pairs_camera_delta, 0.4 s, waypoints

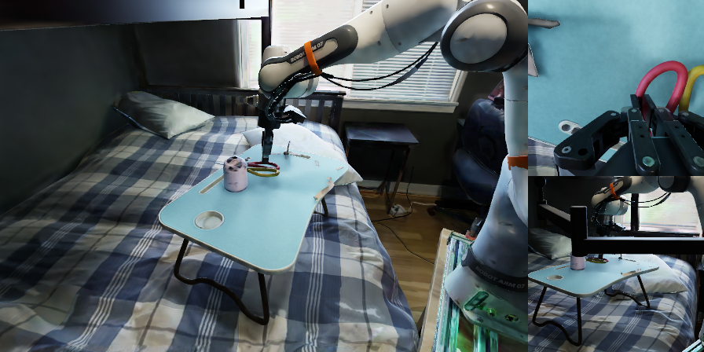R 3 -55 902, -10 90 42, 2 42 -91, 11. Camera 734, 0 -85 -52

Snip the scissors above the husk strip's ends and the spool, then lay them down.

position x=+5 y=+15 z=+12 rotation rx=+3.4 ry=+1.5 rz=-0.5 grip=-11
